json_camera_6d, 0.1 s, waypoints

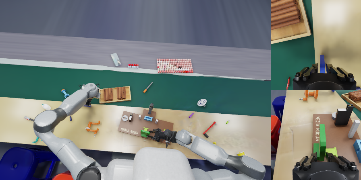R 96 344 1175, -69 15 70, 25 -87 43, 26. L -390 118 1274, -27 40 88, -10 89 -44, 24. Camera 1256, 1 -45 -90
{"right": {"position": [0.096, 0.344, 1.175], "rotation": [-0.675, -0.473, -0.566, 0.250, -0.869, 0.428], "gripper": 0.026}, "left": {"position": [-0.390, 0.118, 1.274], "rotation": [0.958, 0.202, 0.202, -0.096, 0.894, -0.437], "gripper": 0.024}}

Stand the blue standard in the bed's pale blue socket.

{"right": {"position": [0.095, 0.343, 1.175], "rotation": [-0.681, -0.472, -0.559, 0.245, -0.867, 0.434], "gripper": 0.027}, "left": {"position": [-0.393, 0.122, 1.281], "rotation": [0.958, 0.202, 0.205, -0.093, 0.892, -0.442], "gripper": 0.023}}
